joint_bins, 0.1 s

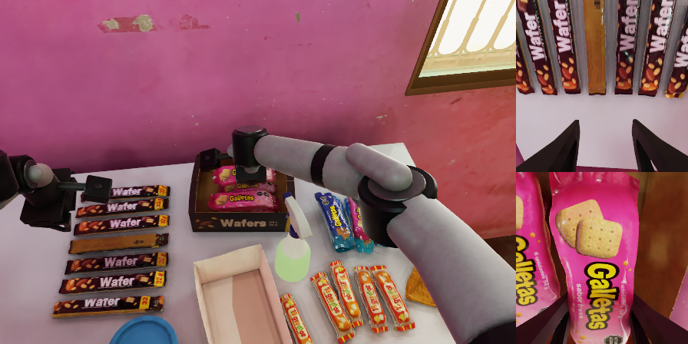R joints -76 -3 -82 -48 17 44 -44, 588 4 81, 29 -3 -96, 95 -7 30, 45. L joints -92 59 -96 -74 15 0 -61, 456 372 164, 9 0 -100, -100 4 -9, 43. Camera 11 62 778, 64 -8 -77, -13 -99 0

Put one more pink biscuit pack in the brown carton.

130 127 128 129 127 127 130 115 128 128 128 128 128 128 128 122
